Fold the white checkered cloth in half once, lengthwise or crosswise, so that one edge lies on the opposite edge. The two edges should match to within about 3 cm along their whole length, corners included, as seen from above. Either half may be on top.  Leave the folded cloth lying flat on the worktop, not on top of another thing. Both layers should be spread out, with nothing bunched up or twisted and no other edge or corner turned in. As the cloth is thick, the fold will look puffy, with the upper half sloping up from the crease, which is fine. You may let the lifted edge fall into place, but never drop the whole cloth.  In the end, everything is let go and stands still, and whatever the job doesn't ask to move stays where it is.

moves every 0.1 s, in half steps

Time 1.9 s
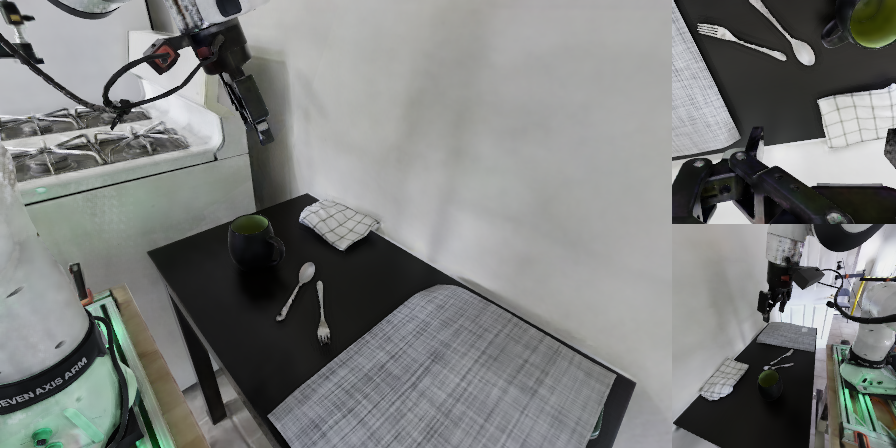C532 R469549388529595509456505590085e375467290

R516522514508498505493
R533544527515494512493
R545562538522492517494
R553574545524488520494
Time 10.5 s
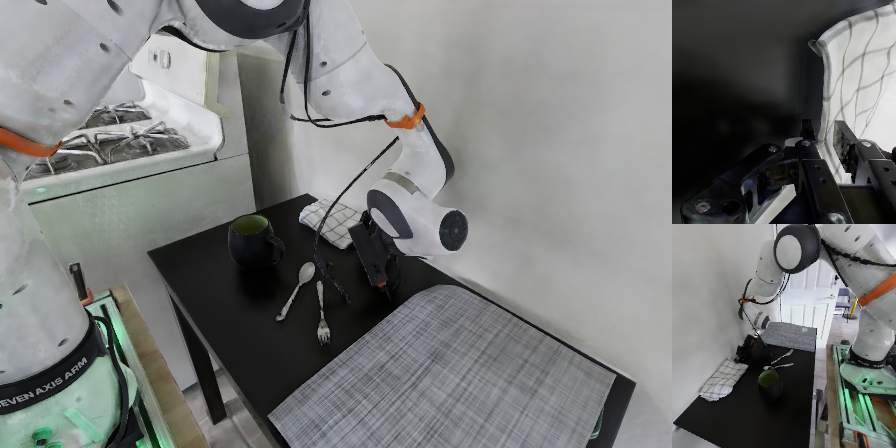C532 R518626432465555575459418541017e468497360

R489506502498502501482
R489504502499502503484
R491504501499502503490
R492504502499502503490
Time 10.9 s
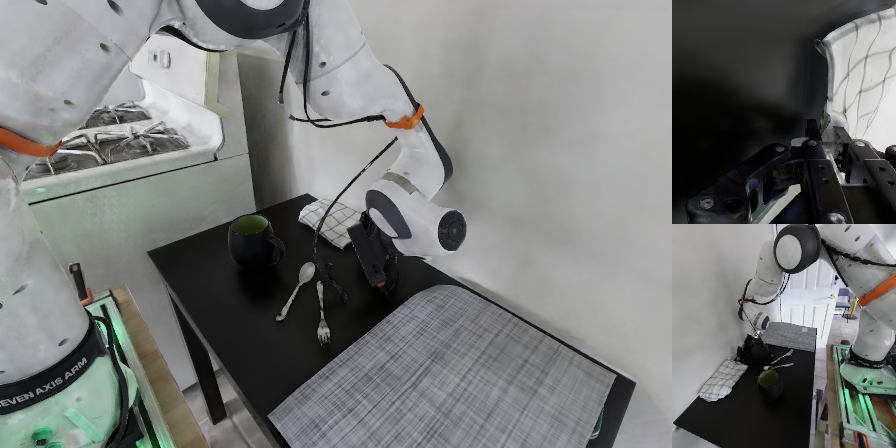C532 R517626432464556575459418541010e467497360

R494504501499502503490
R496502500
hold
hold
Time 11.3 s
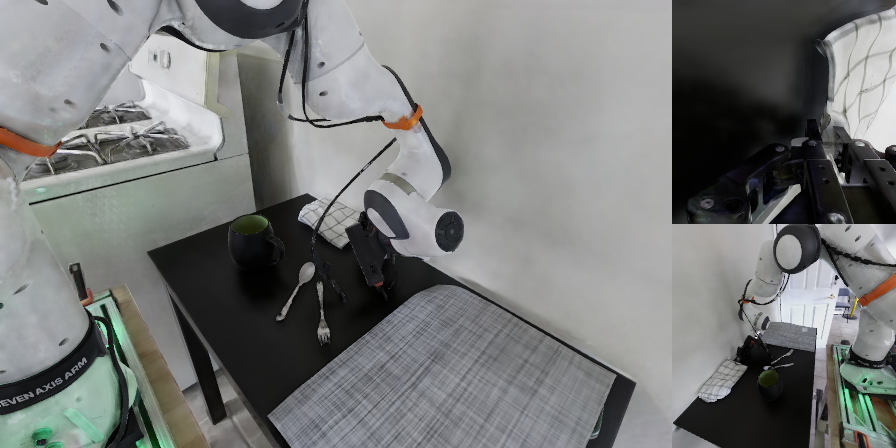C532 R516626432465555576460418541010e467497361

hold
hold
hold
R499496498499500498490
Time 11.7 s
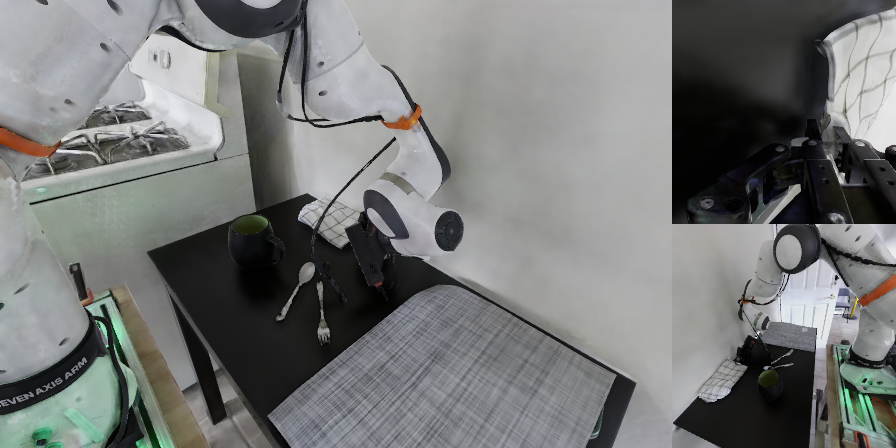C532 R516626432465556575460418542010e467497361

R501490497495500496490
R503478486489500490490
R509468476486500485490
R517454452481500481491
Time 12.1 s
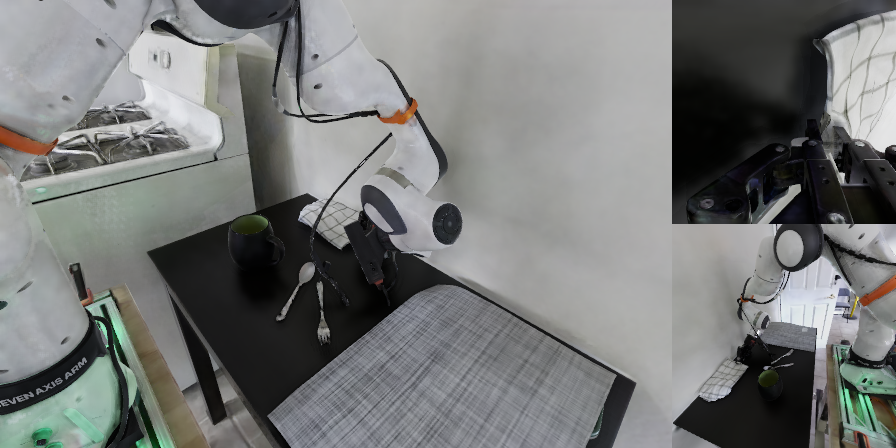C532 R517626431467560573457422545010e464495361

R523444430477500479491
R519446439482500483491
R517444433483500484491
R514450431483498484491
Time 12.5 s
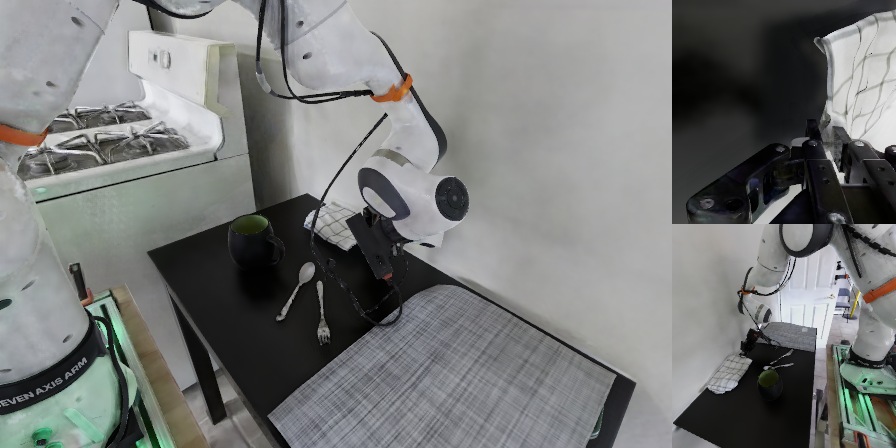C532 R521620422473569567451430552010e460487359

R515456432483498484491
R513460438486498485491
R511464449488498488491
R509468457491498489491
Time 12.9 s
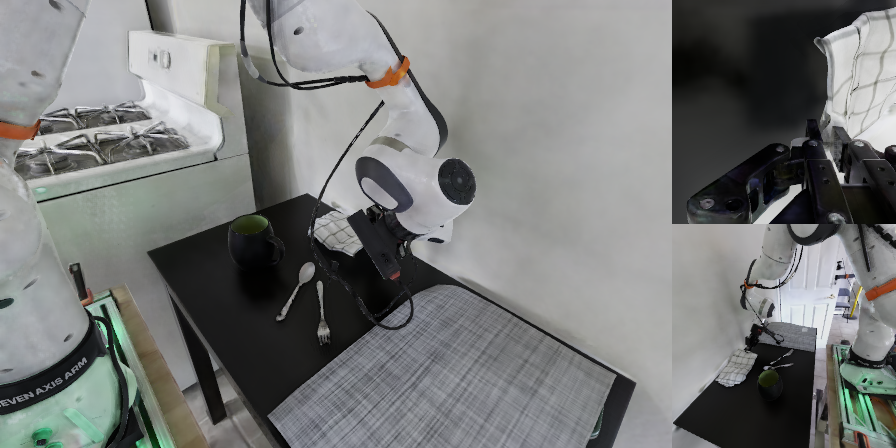C532 R523617413478575562447437557009e457482356

R509472464492498491491
R507476470492498491491
R505478478493496493491
R505480481494496494491
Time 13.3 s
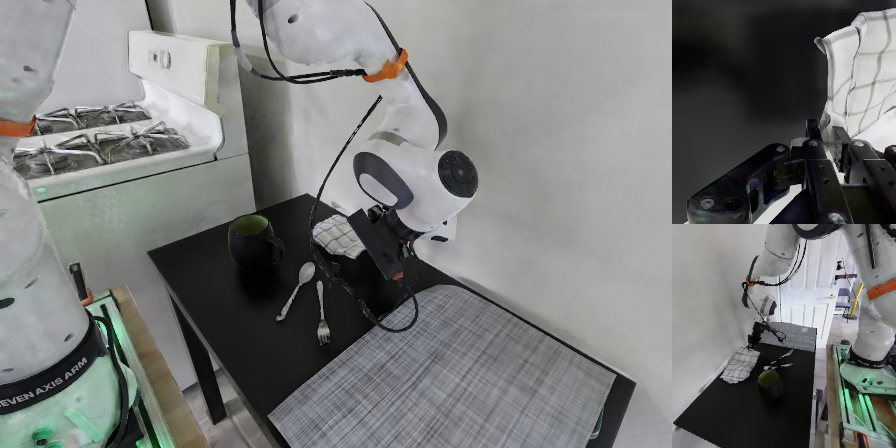C532 R524615409480577560445440559009e455479354

R507482481496496493491
R509484480496498493491
R509484480496498493491
R507484484496496493491
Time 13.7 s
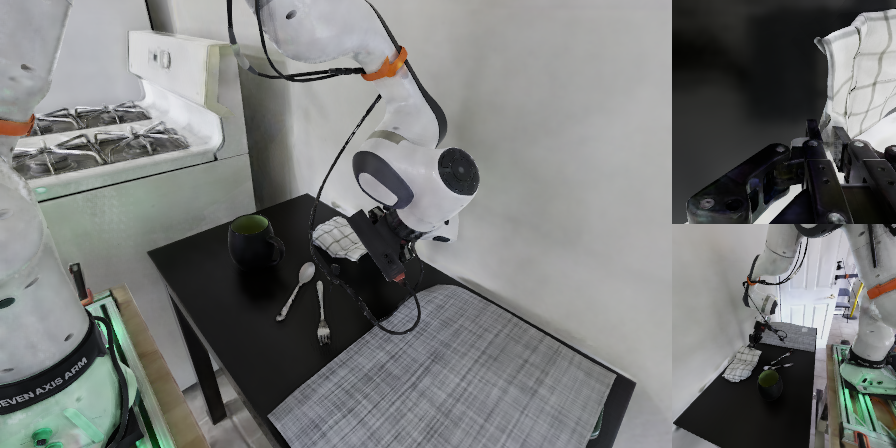C532 R525615406482579559445442560009e455478353

R505484490497496495491
R504484495498496497491
R505484497500496496491
R503484498
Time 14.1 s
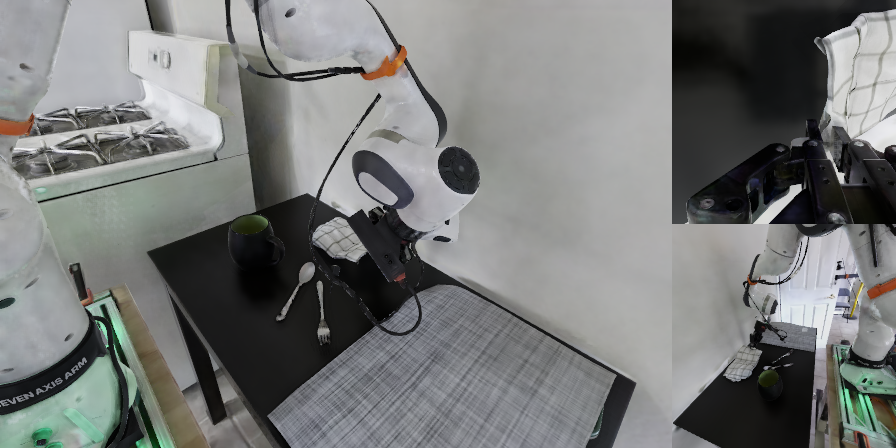C532 R525615405482579558444443560009e455478353

R503484498
R504486500
R503490501
R502494499
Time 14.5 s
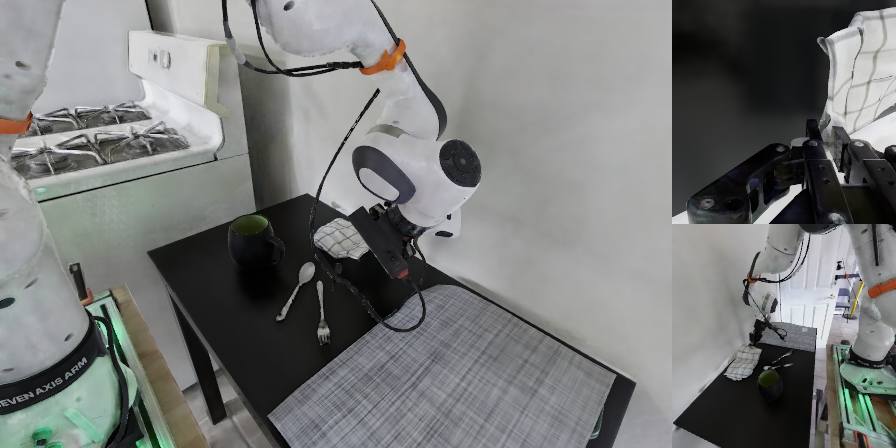C532 R525613405482580558442444560009e454477352

hold
hold
hold
hold
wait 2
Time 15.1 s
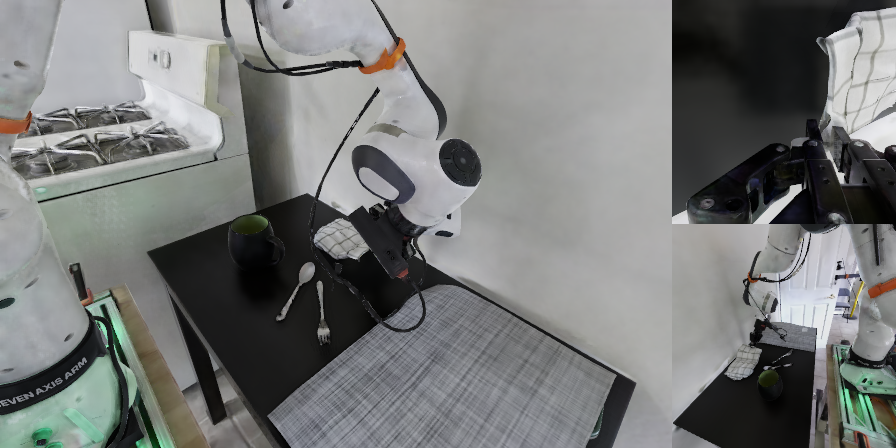C532 R525613405482580558443444560009e454477352

hold
hold
hold
hold
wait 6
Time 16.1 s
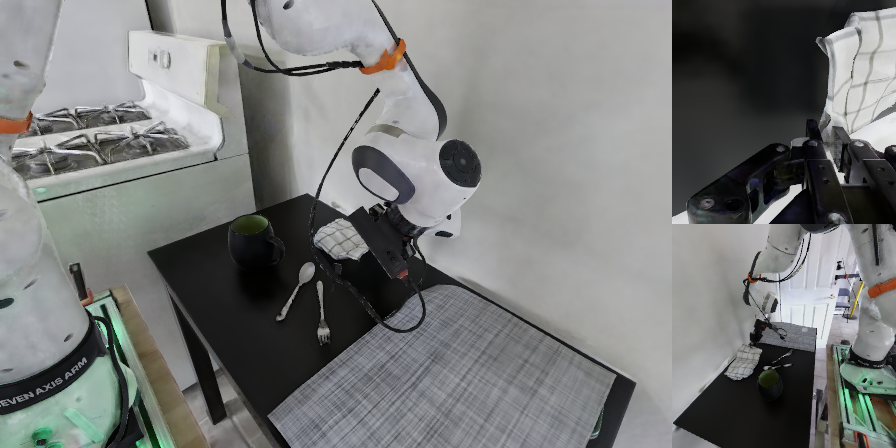C532 R525613405482580558442444560009e454476352

R497490507488500488491
R491480512477500479491
R480468521468500471491
R466460528464502468491
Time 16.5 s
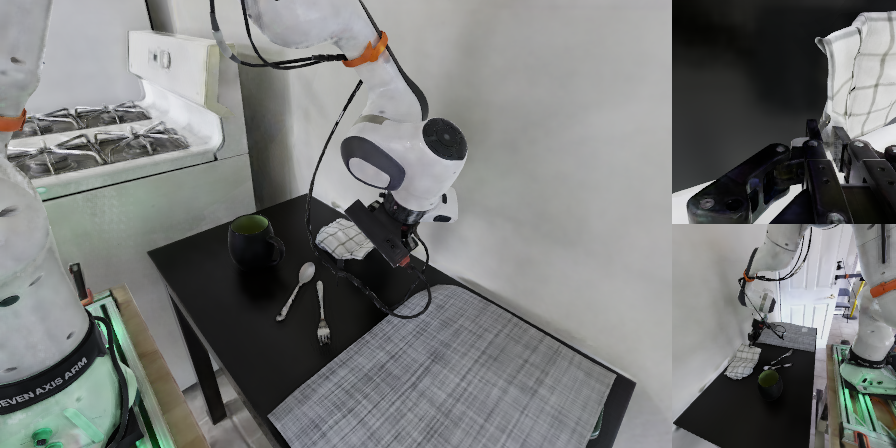C532 R527612405489586550436455563009e451475353

R457456526464504468491
R455458518464506468491
R457464510464506468491
R460468508464508468491
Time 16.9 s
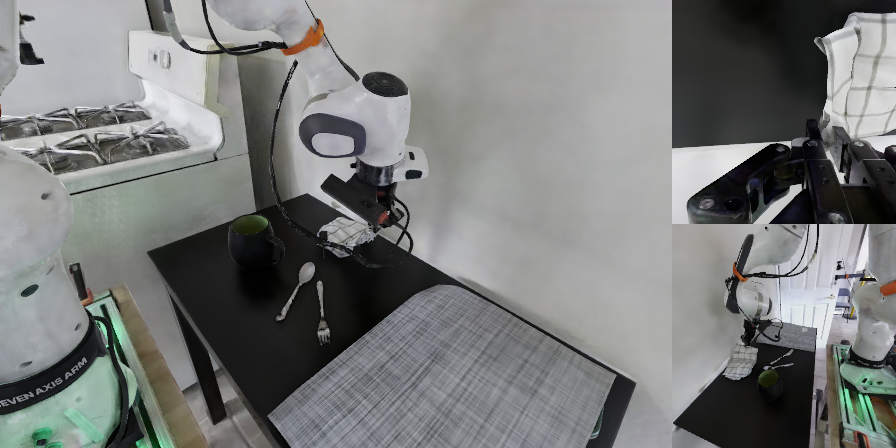C532 R522606412509595531429484568009e438470355

R460474508464508468491
R461478510466508467491
R462482511465508465491
R467488511465508465491
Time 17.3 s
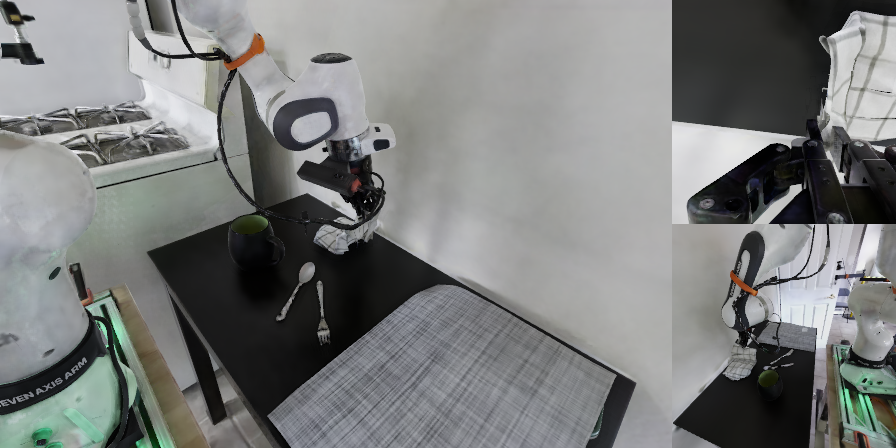C532 R516602416525596514428509569009e425469359

R472494512463510462491
R481496514463510459491
R486498516461508456491
R491498515458508455491
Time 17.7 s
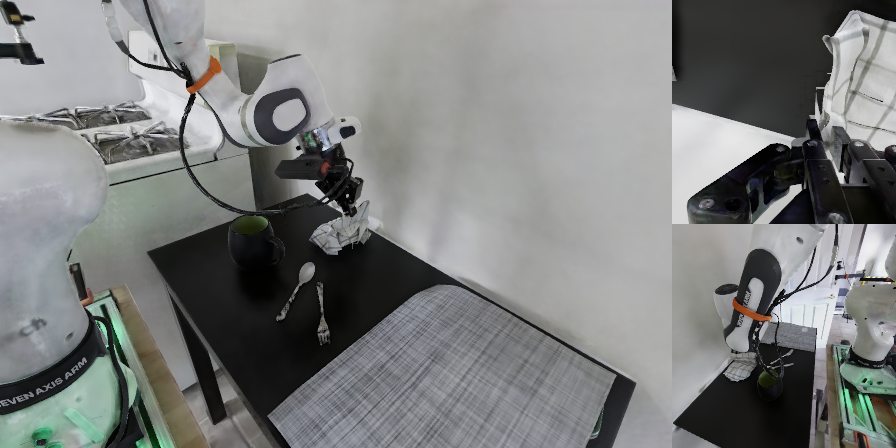C532 R510602419538593500430528566009e410473367

R497494518457508453491
R502492522458510451491
R504490526460510450491
R503490528459508448491
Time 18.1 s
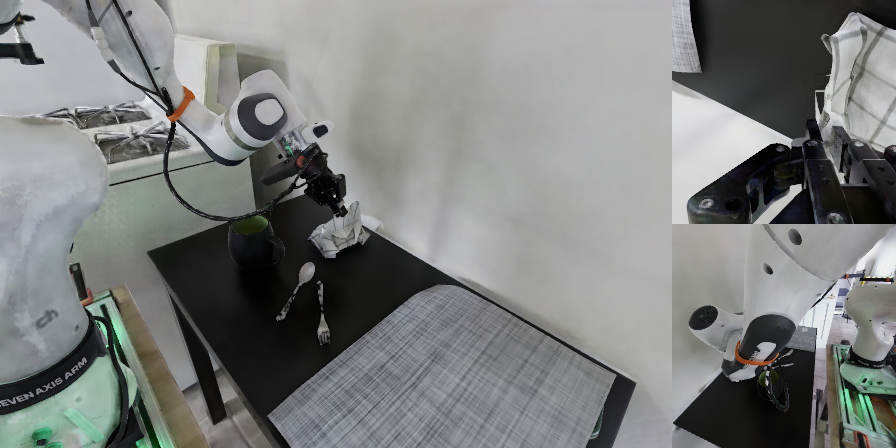C532 R504605423555581481438555556009e389490377

R503488528459508448491
R503488531460506447491
R500490531461506449491
R498494532463506448491
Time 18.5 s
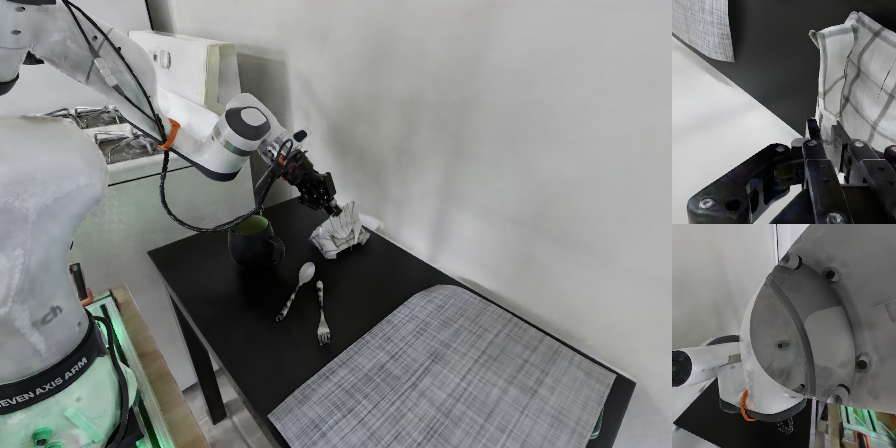C532 R502607426568566468449574545009e378505382

R497498533463504448491
R493504535463504448491
R494510532475504459491
R496516528488504472491
